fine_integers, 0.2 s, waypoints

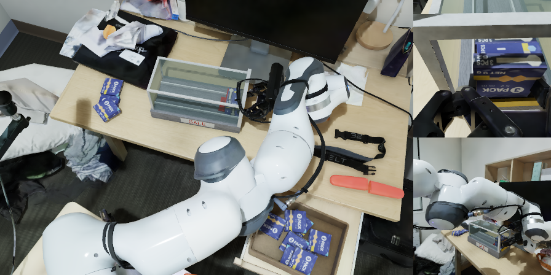R 664 -75 84, -15 81 -56, 98 18 -1, 65. Camera 49 -212 1122, 39 17 -90, 40 -92 0
66429,-7536,8356,-14690,-17415,-7606,6501

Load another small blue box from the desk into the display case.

66926,-7241,7612,-14919,-17435,-7684,6460
